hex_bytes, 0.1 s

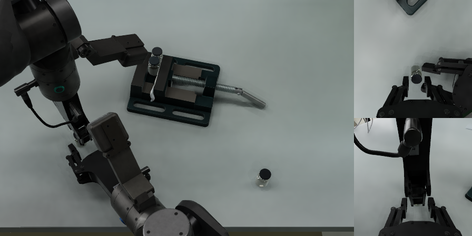R -123 705 365, -55 37 75, 81 0 59, 37. L -135 693 383, 3 100 2, 58 0 -81, 28. Camera 735, 4 86 51, 100 -4 0

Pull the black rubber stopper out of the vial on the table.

7EF80482A8008008007EF7F97F98068097FF8019A7
